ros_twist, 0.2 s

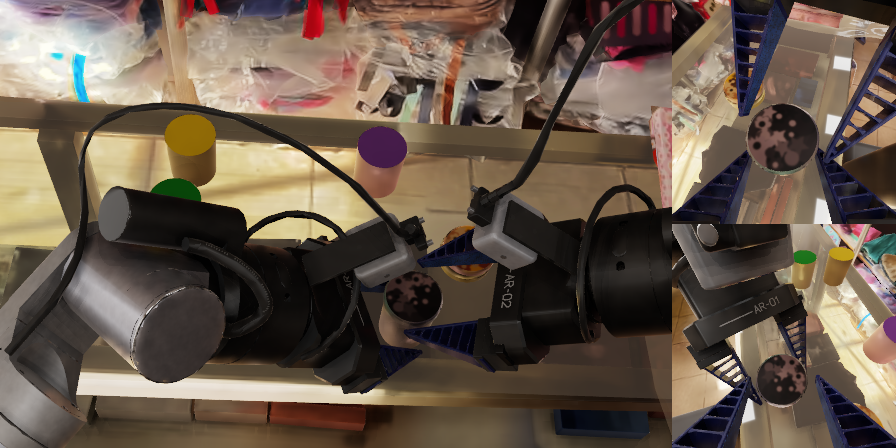R 308 63 68, 21 78 -59, 97 -26 0, 66. L 307 74 22, 20 -77 -60, -97 -25 0, 63. Camera -1 203 738, 49 -9 -87, -5 -100 8

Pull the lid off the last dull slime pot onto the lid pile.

right_twist: {linear: {x: 0.001, y: 0.000, z: -0.002}, angular: {x: 0.00, y: 0.00, z: 0.00}}
right_gripper: {position: 0.066}
left_twist: {linear: {x: -0.001, y: -0.003, z: 0.000}, angular: {x: 0.00, y: 0.00, z: 0.00}}
left_gripper: {position: 0.064}
